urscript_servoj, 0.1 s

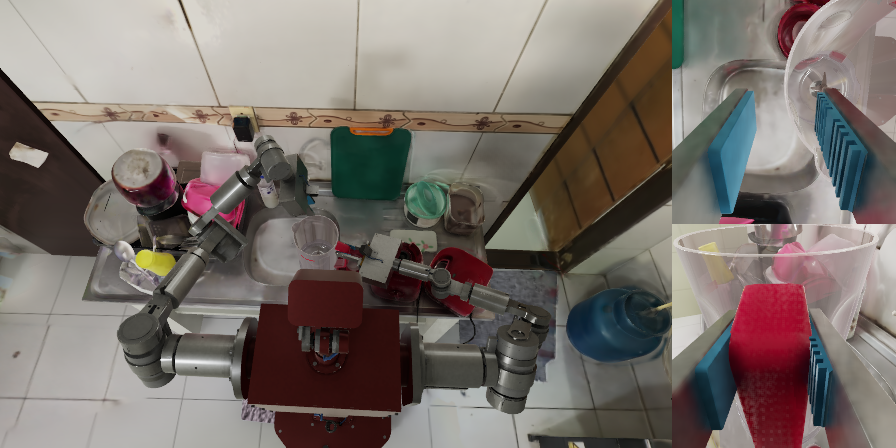R joints 136 -57 7 97 -40 3 -91, 362 -18 414, 34 91 -22, 94 -35 1, 26. L joints -157 -101 135 -70 -52 107 26, 457 82 497, 2 -28 -96, -100 -5 -1, 30. Camera -125 -25 1508, 46 2 -89, 4 -100 -1
servoj([2.3671, -1.0009, 0.1135, 1.6965, -0.6902, 0.0442, -1.5901]) # right
rq_move(165) # right
servoj([-2.7318, -1.7706, 2.3524, -1.2159, -0.9053, 1.8702, 0.4525]) # left
rq_move(152) # left

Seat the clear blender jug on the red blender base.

servoj([2.3509, -0.9723, 0.1449, 1.7090, -0.6876, 0.0756, -1.6004]) # right
rq_move(255) # right
servoj([-2.7352, -1.7378, 2.3417, -1.2316, -0.9228, 1.9005, 0.4602]) # left
rq_move(151) # left
